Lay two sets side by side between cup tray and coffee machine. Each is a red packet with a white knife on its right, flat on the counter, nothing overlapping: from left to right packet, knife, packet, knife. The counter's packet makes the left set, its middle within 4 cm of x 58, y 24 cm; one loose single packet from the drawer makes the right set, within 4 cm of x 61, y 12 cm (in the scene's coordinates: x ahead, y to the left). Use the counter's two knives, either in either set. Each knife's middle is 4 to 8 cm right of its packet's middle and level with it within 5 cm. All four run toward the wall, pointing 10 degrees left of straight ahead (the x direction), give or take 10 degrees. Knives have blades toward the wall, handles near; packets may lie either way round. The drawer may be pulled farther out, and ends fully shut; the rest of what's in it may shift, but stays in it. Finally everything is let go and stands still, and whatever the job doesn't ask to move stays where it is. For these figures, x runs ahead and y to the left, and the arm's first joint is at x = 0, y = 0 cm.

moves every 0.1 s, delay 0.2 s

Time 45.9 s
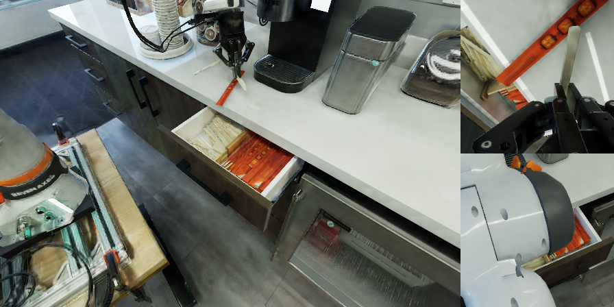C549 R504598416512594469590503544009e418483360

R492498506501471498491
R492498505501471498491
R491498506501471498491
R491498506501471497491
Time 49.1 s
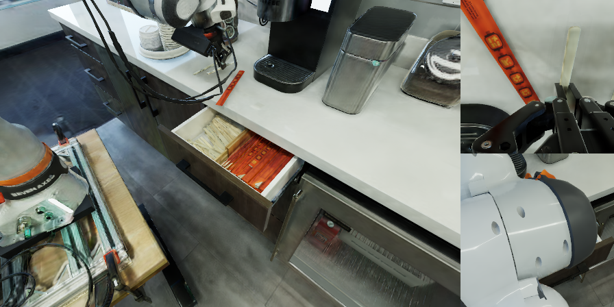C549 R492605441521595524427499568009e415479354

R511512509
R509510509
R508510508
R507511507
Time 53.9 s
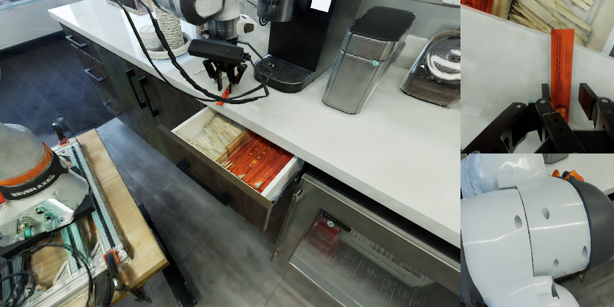C549 R495609412500600500407500537036e418479348

R497497500
R497498501
R497500501
R498501501
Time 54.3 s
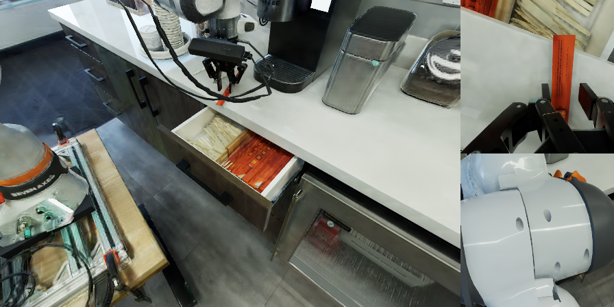C549 R495608412500600499407500536036e417479348

hold
hold
hold
hold
hold
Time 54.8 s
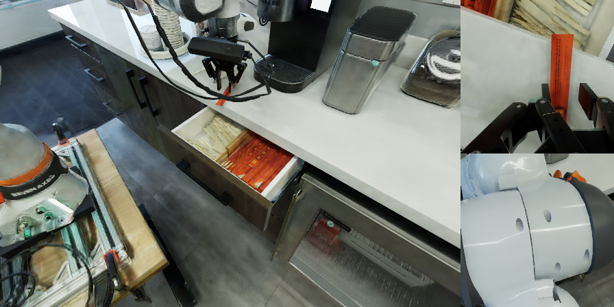C549 R494608412500600500407500536036e417479348

hold
R500503499
R501506498
R502508499
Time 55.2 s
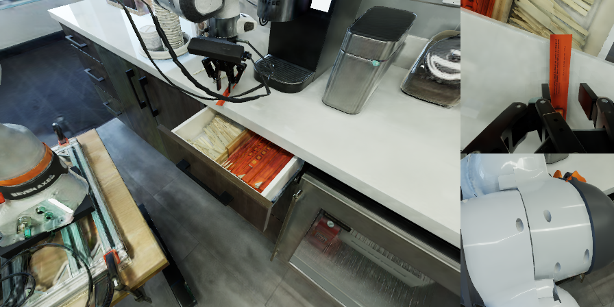C549 R494608412499600500407499536036e417479348

R503510499
R504511501
R504512502
R505512502
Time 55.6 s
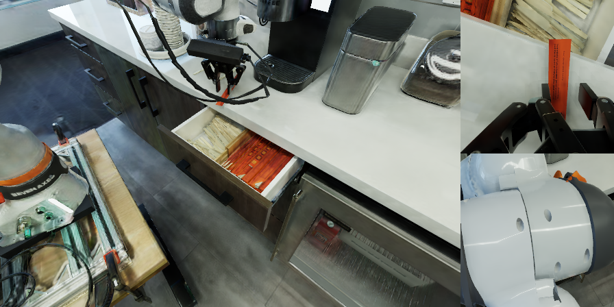C549 R493609411498600499407499536036e417479348

R506511503
R507509502
R507507502
R507506502
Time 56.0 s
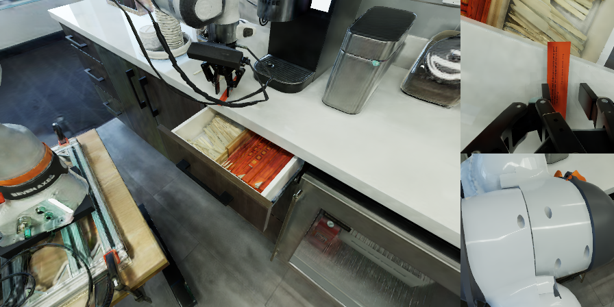C549 R493611411497600499407498536036e418479348

R507505502501499497500
R507505502501499497500
R506505501
R504504500
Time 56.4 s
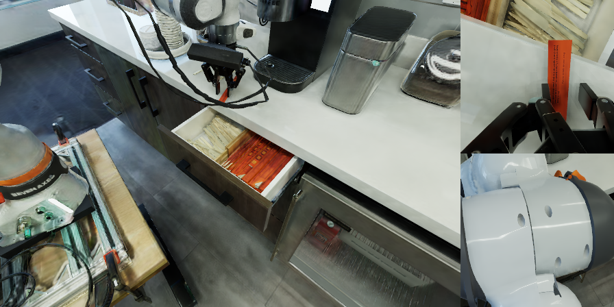C549 R494612411499600500407499536036e419480348

R503502500
hold
hold
hold
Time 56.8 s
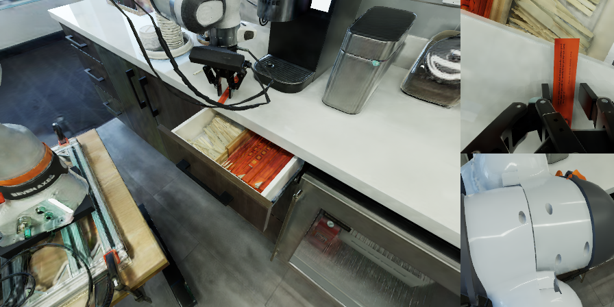C549 R494613411500600500407500536036e420480348

hold
R500499500500501500464
R500499500500501500464
R500499500500501500467
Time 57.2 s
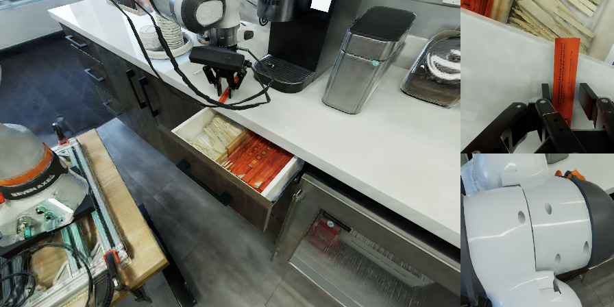C549 R494613411500600500406500535033e420480348

R500499499500501500477
R500491499500501500481
R500482500500501500481
R499469500500501500481
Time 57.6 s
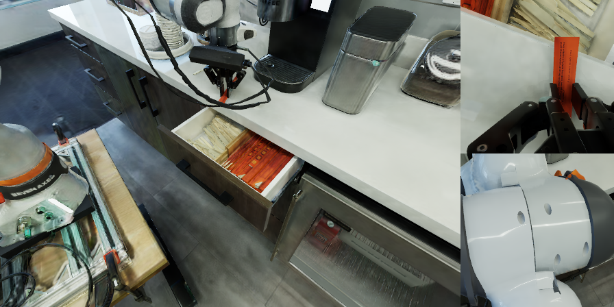C549 R495612411500600500406500535019e419479348

R498458500
R496464500
R494474500
R493486501500500503490
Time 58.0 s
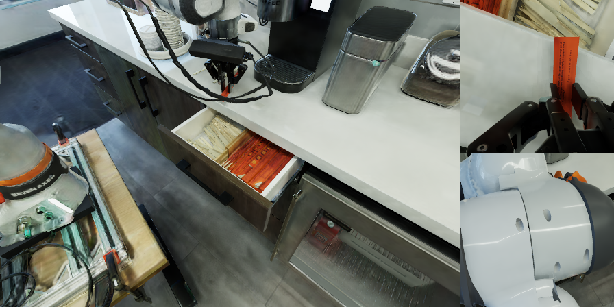C549 R496605411503600500407502536019e416478347

R492494501500500504490
R493496501500500504490
R493496502500500503490
R495496503
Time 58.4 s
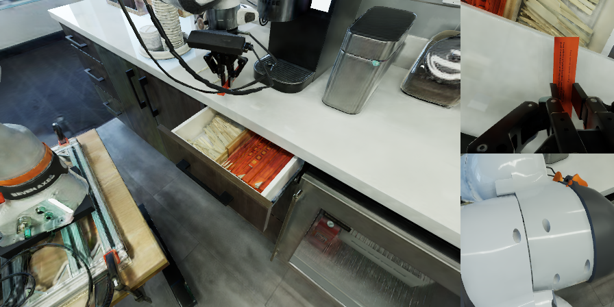C549 R496603411502600500407502537019e414477347

R497496503
R498496501
R499497500
hold
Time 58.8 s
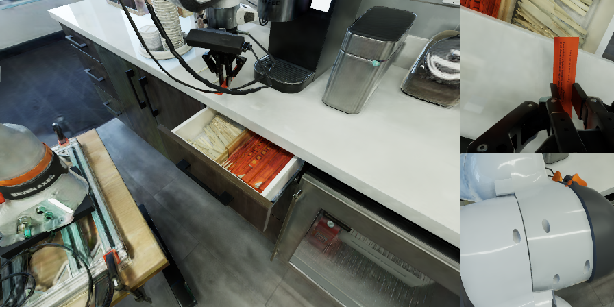C549 R494602412500600500407500536019e414477347

hold
hold
hold
hold
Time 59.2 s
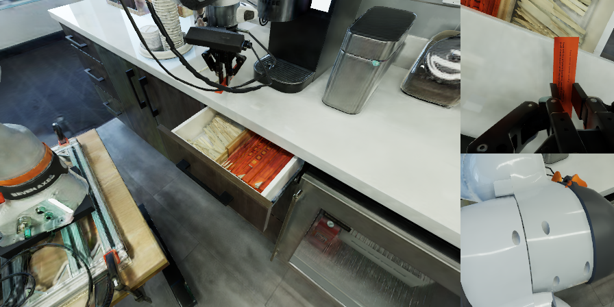C549 R494601412500600500407500536019e413477347

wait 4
R494501507500502500490
R487502514500503500490
R479502524500506500490
R472503531500508500490
R469503534500510500490
R468503535500511500490
R469503534500511500490
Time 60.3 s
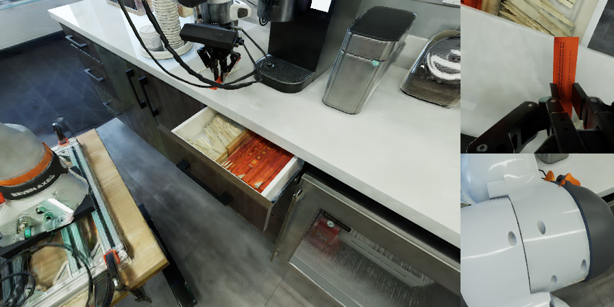C549 R487601421499600500409499541019e412477349

R470503534500511499490
R470504534499511499490
R471505534499511499490
R472505534499511499490
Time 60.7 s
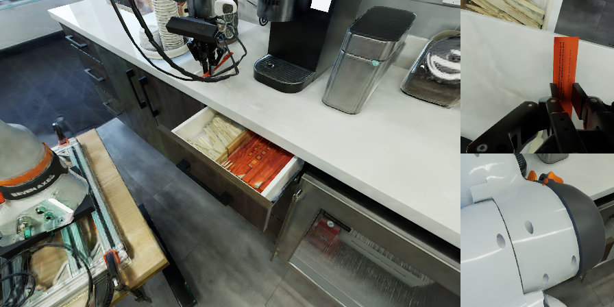C549 R478601430499600500412499548019e411477351

R473505535499510499490
R475506536499510499490
R476506537499510498490
R478506538499510498490
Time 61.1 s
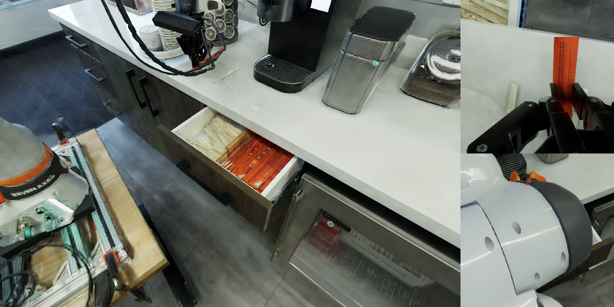C549 R468601439498600501417498555019e409477353

R478506539499510498490
R480510538499511499490
R483513534499510499490
R488515528499509499490
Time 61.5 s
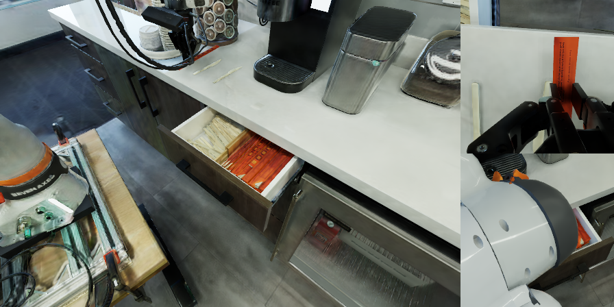C549 R459602449499600501422499562019e409478357

R494519521499506498490
R499520516499504498490
R502520514500503498490
R504519513500503498490
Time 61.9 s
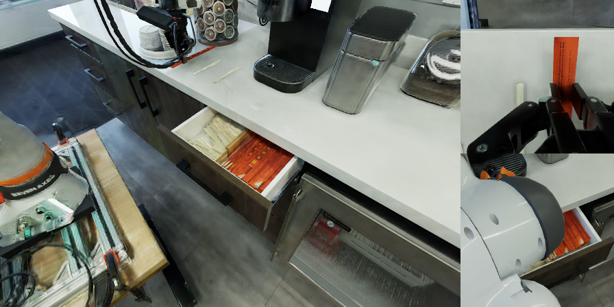C549 R454605453498600500425499566019e410480360

R505517512500502498490
R505515512500502497490
R505514511501502497490
R505515510501502497490
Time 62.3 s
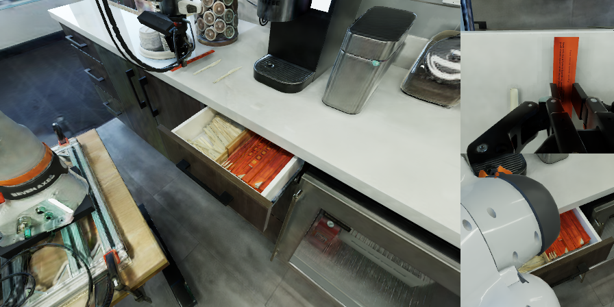C549 R453609454497600499425499567019e412481362

R506514509501502497490
R506512508500502497490
R506510508500502497490
R506508508500502497490
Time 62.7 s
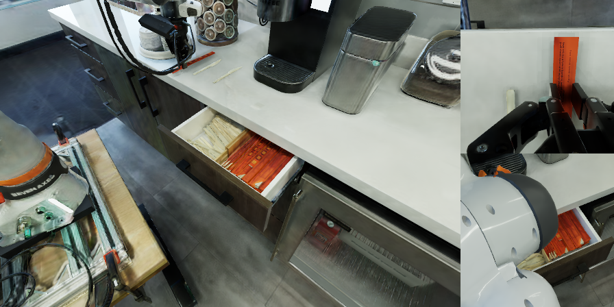C549 R453611455497600499426498567019e413482363

R506507508501502497490
R506506508501502497490
R506507508500502497490
R504506507
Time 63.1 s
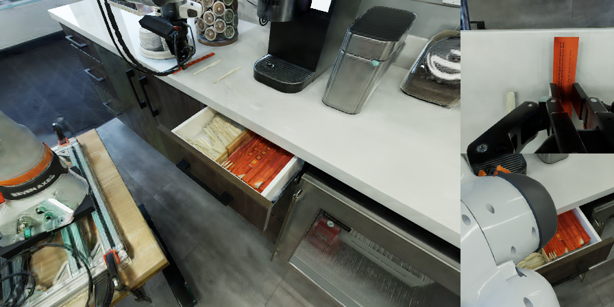C549 R453611455498600500426498567019e413482363

R503505506
R502503504
hold
hold
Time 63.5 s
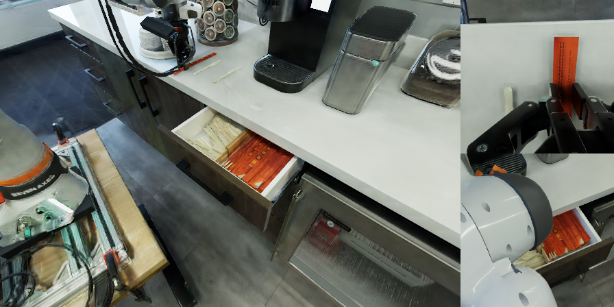C549 R454613457500600499427500568019e414483365

hold
R499499498
R499499498
R499499498
R499499498
R499499498
R499499498
R499499498
R499498498500500500517
R499497498500500500517
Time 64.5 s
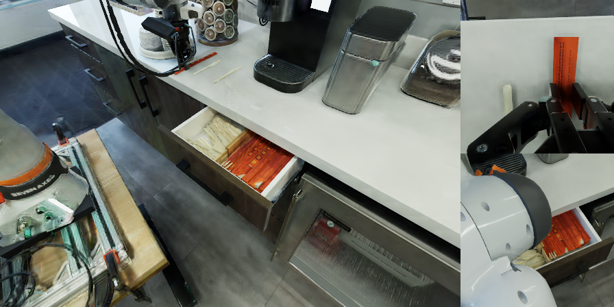C549 R455613457500600500427500568019e414484365

R499490498500500500517
R499483498500500500509
R503476491
R506471483
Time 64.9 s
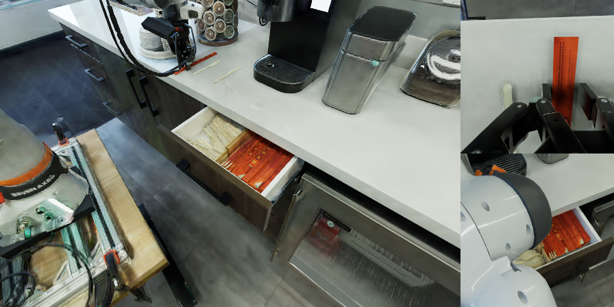C549 R455611458500600500427500568036e413483364

R511473471
R514478460
R515486452
R515493447
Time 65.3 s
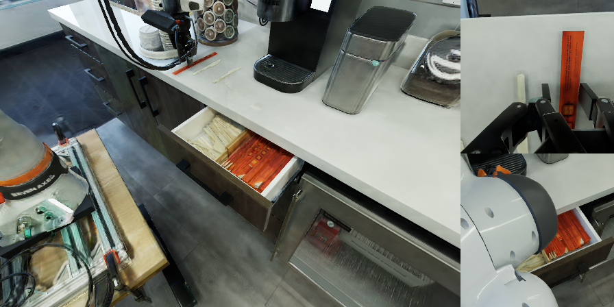C549 R459605454502600500428501569036e411481361

R514496447
R514497448
R514497451502498501493
R514497452502498501493
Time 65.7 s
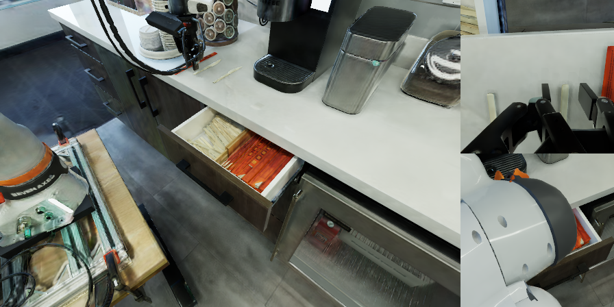C549 R466605439500600498428502569036e409478355

R515497453502498500495
R515498454503498500500
R515498454503498500500
R515498454503498500500
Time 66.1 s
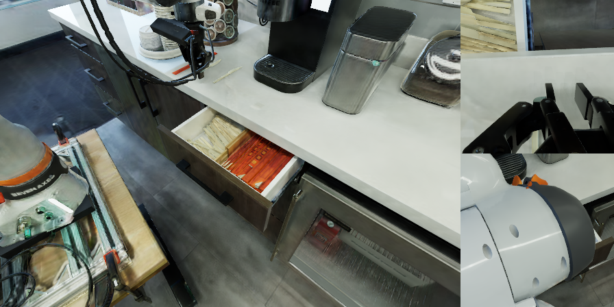C549 R473605426500600497427502569028e407475351

R516498454503498500500
R516497455503498500500
R516498456503498500500
R516498456
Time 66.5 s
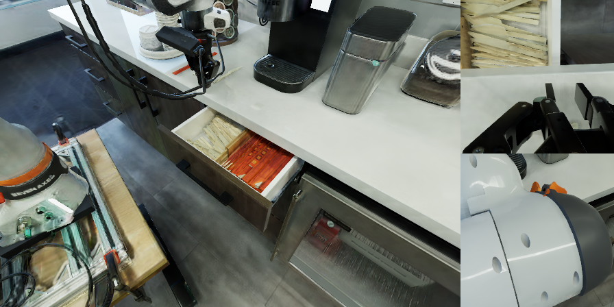C549 R479605412500600498427502568028e406474347

R516498456
R516498457
R517498457
R518499458
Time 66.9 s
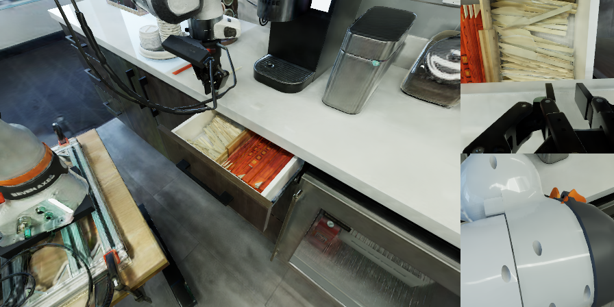C549 R486606397500600498427502568028e406473343

R519500459
R519501459
R520503460
R522504461
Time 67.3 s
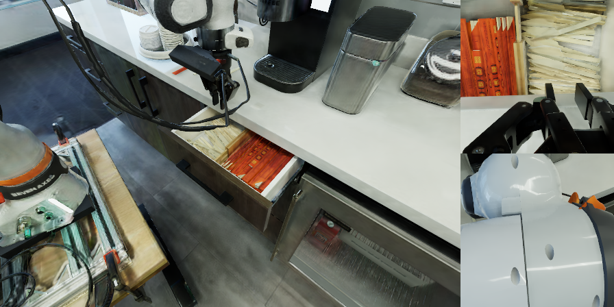C549 R493606384500600498427502568028e406473341

R524507463
R526509464
R529511466
R532512468
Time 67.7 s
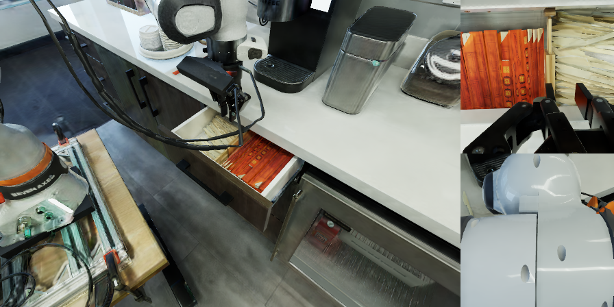C549 R499607373500600498427502568028e408474339

R534516470
R535519471
R533527474
R531533477
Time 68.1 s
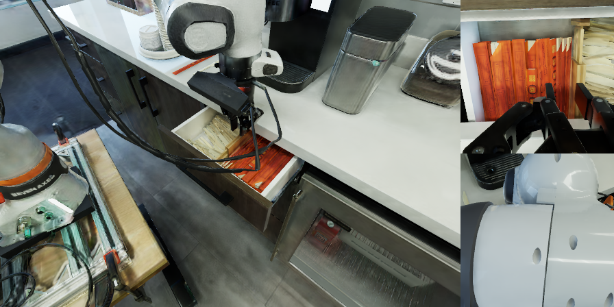C549 R506610362500600498427502568028e414475338

R526541484
R521545489
R516536495
R512533499
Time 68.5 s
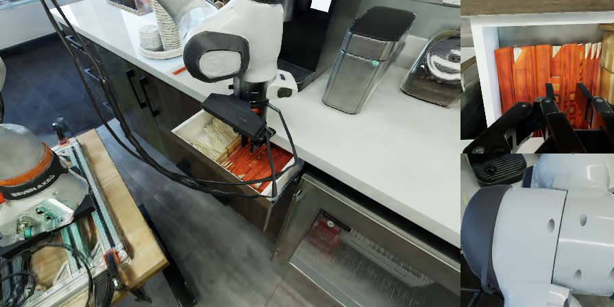C549 R512621354500600498427501568028e423480338

R510528501
R509525502
R508522502
R508516502
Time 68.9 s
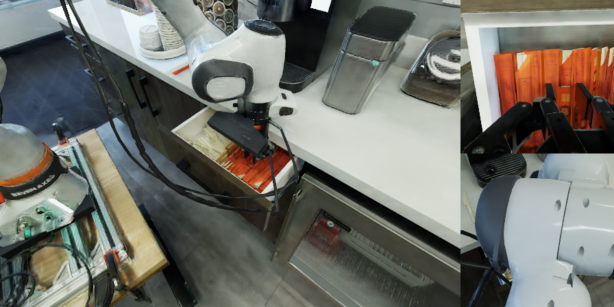C549 R513629354499600498426501568028e429484339

R508514502
R508512502
R507512502
R507512502
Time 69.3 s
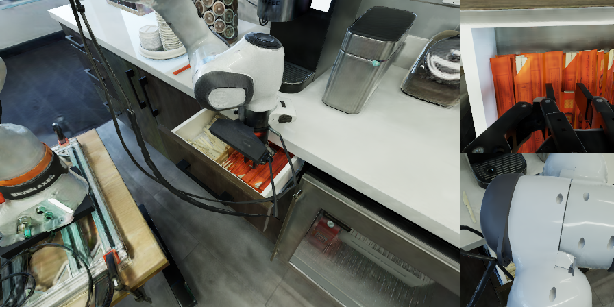C549 R514633354499600498426501568028e432486340

R506512502
R506513502
R506510502
R507507502
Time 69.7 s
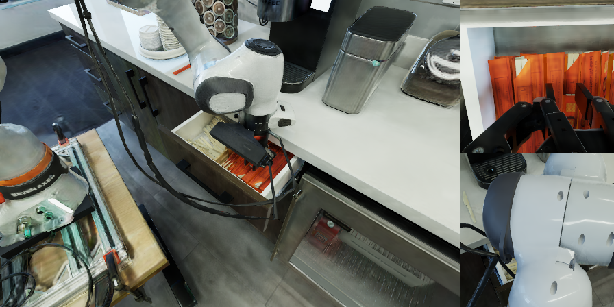C549 R514636354499600498426501568028e434487340

R507505502
R507503502
R506502502
R506502502
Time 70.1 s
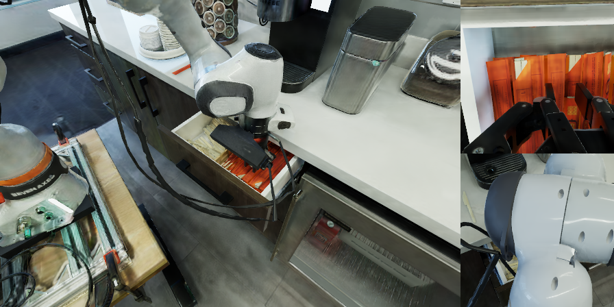C549 R514637354499600498426501568028e435488341

R505502501
R503502501
R502502501
hold
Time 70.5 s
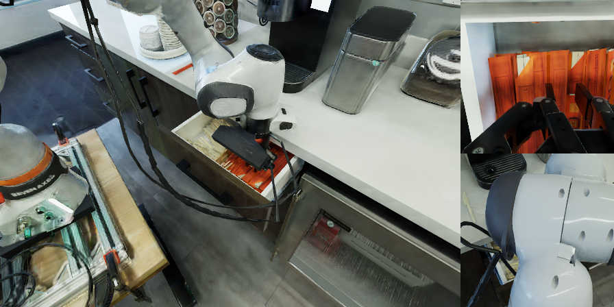C549 R515637354500600500426500567028e435489340

hold
hold
hold
hold
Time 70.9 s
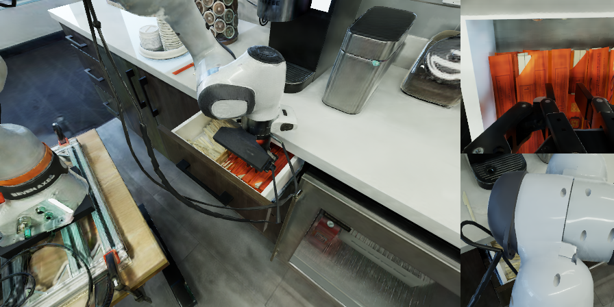C549 R516638354500600500426500567028e436489340

hold
R500502499
R501505499
R501509499
R501512499
R501511500
R501511500
R501510500
